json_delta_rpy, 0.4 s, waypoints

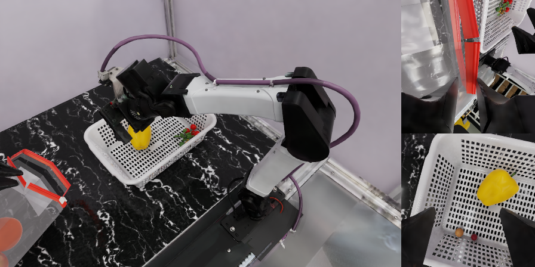R 352 -156 176, 74 25 -62, 29 -96 -4, 87. L 363 124 206, 5 -74 -67, 6 -66 75, 25. Camera -126 2 698, 48 -42 -77, -66 -75 0

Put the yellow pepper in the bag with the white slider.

{"right": {"position": {"x": -2.5, "y": -35.2, "z": -20.2}, "rotation": {"roll": -3.1, "pitch": 2.0, "yaw": -19.0}, "grip": 1.00}, "left": {"rotation": {"roll": 0.0, "pitch": 0.1, "yaw": 0.0}, "grip": 0.00}}
